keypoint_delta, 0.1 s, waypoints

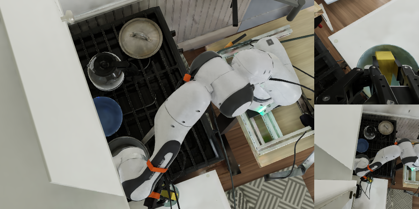R 53 1522 25, 71 67 -20, -30 3 -95, 27. Camera 1640, 0 97 24, 100 0 0

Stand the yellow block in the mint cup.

R501500500500501501495498486
